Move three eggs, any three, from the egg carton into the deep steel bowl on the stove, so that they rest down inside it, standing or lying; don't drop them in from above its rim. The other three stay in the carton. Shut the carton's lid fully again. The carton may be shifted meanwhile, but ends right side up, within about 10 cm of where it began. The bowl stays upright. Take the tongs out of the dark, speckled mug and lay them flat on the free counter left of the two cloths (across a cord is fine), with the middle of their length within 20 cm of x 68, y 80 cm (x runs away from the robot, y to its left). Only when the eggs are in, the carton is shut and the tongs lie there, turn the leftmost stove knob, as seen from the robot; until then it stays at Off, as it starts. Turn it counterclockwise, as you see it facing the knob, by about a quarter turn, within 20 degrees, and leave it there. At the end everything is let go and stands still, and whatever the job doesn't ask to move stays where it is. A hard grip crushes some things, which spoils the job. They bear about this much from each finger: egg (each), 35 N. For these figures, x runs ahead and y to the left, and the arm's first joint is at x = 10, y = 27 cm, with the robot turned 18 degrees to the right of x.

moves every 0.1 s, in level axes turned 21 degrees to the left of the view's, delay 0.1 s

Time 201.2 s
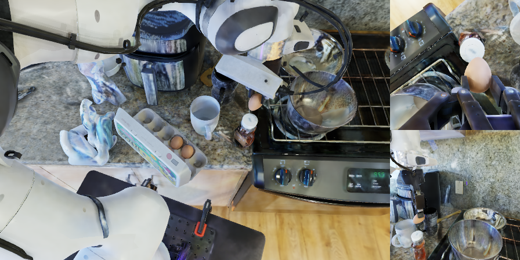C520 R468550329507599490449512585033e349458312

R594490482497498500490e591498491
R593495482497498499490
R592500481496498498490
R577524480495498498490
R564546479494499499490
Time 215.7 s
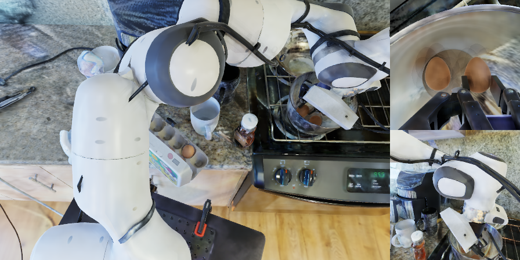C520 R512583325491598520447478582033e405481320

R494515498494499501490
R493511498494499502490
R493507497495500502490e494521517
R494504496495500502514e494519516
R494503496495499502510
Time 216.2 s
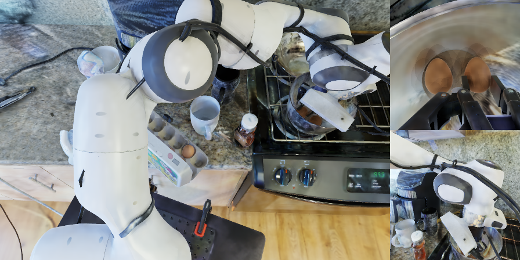C520 R512587326492598519447479582033e404486323

R493503496494499502510
R493503497494499502500
R494503498495499502500
R497503499496500501500
R499503498
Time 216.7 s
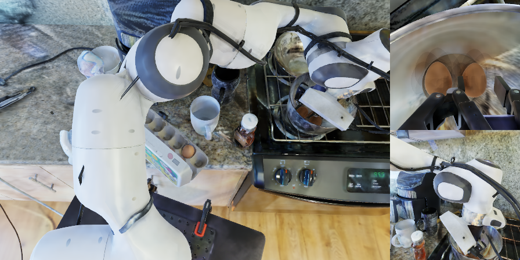C520 R511587325490598516446482582042e403489326

R500501498
hold
hold
R500498501
R500498501
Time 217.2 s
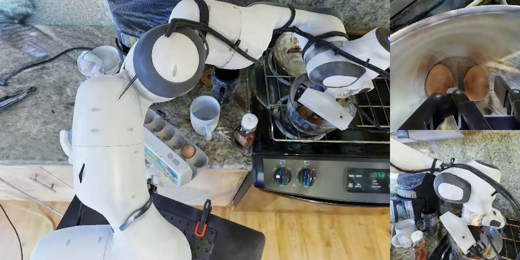C520 R511588324490599513446484583042e403491327

R500499502
R499499502
R499499502
R499499501
hold
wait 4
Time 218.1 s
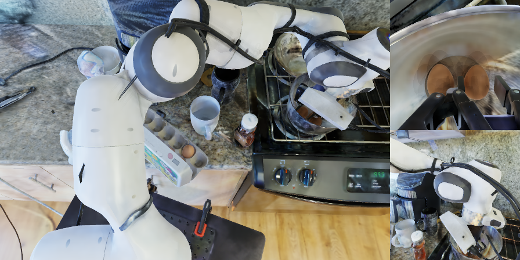C520 R511588324490599513447483583042e403490327

hold
hold
hold
hold
hold
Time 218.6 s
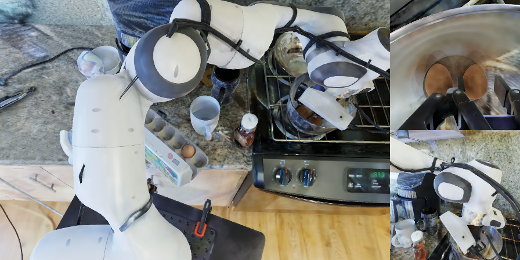C520 R511588325490598515447482583042e403490327

hold
R501487497
R503474495
R504456492
R505443489e496489496
R503425488e495484494
R502413487
R475422493496500499500
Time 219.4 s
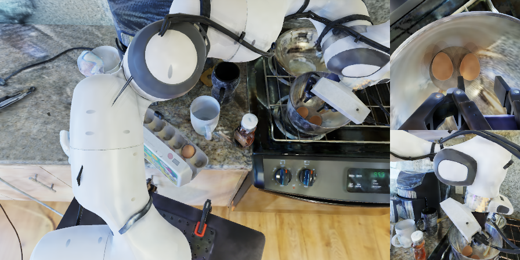C520 R513571322490598517447480582042e401484325

R449435501494501499500
R420462510493502499500
R402485515493503498500
R393501514493504498500
R393508509493504496500
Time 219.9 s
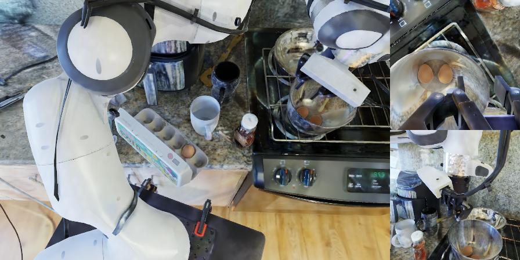C520 R493551325490598514447483583042e382474326

R396509504492504494500
R400508499492505493500
R403506496491505491500
R406504495490505490500e377535484
R409506495490505488500e377544473
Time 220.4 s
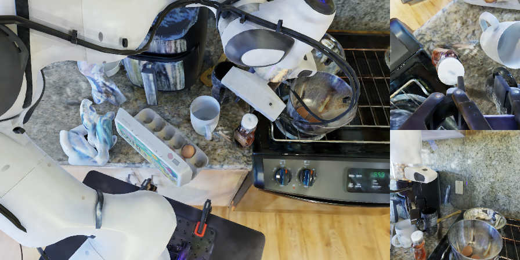C520 R453556331488599510451485586042e343474327

R410508495491505488500
R423523494492504488500
R436536493494504487500
R462550494497503488500
R483558493498503488500e461540484
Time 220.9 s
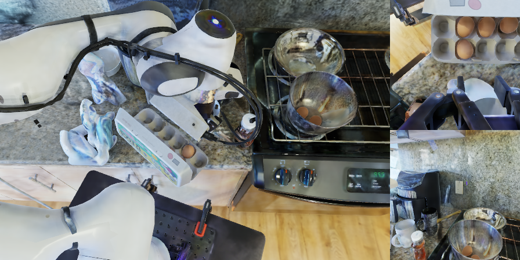C520 R418567332490600502453494588042e309484315

R501551493499502490500e481528497
R509539495500502492500
R512519500501501493500
R513505503502500494500
R513497505502500495500
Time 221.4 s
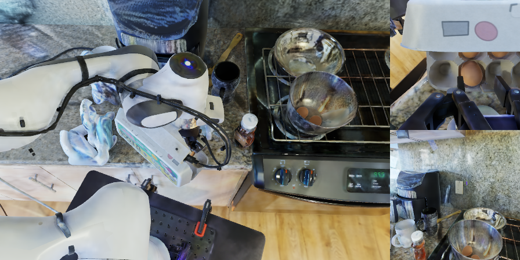C520 R413585329495600499455499589042e301491312

R513494505502500495500
R512494506502499495500
R512494506502499495500
R509494505502499496500
R507495504501499497500
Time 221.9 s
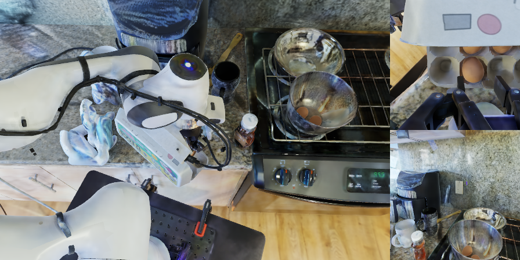C520 R415585330497600500456499590042e302492313

R505495502
R503496501
R502497501
R500498500
hold
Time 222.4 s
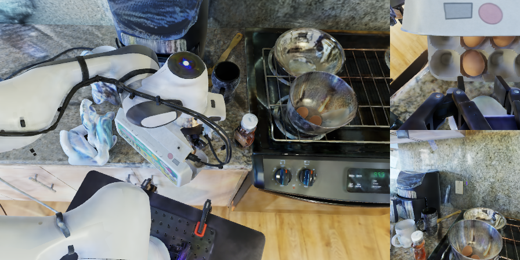C520 R417584331500600500455500589042e301493313

R498499500
R497500500
R497500500
R497501500
R498501500
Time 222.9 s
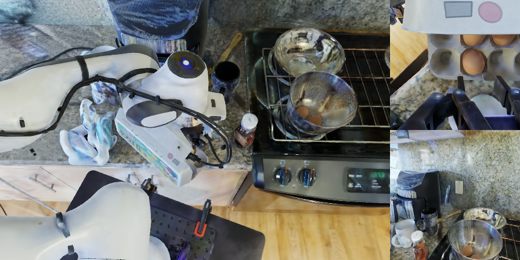C520 R417584331500600501455500589042e301493313

hold
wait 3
R497509499
R495519499500499500500
R495525499
R496529497
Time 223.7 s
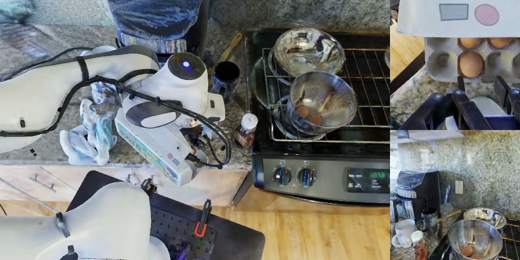C520 R415586331499600501454498589042e301494313

R500528496
R503526496
R504522496
R504518496
R503515497
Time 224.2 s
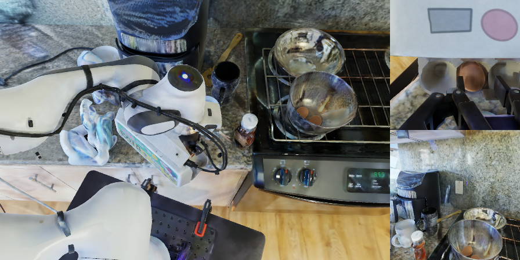C520 R414594331498600501454498589042e301496315

R503513499
R502510499
R502508499
R502506500
R503505500
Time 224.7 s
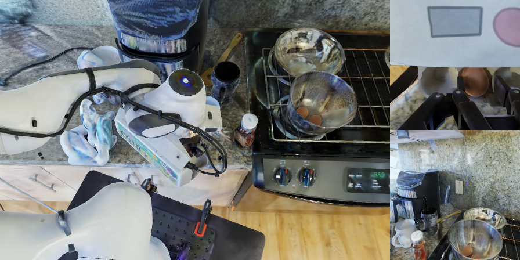C520 R414597331498600501454499589042e302497316

R503505500
R503505500
R501504500
R500503500
R499502501
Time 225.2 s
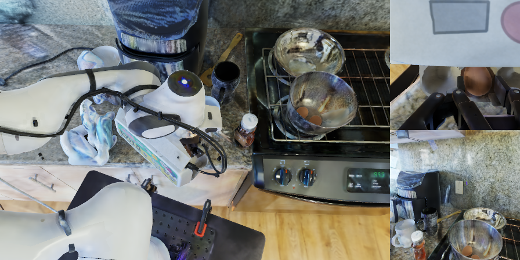C520 R415598330500600500454500589042e302496316

R498502500
R498502500
R498502500
R498502500
R498502500
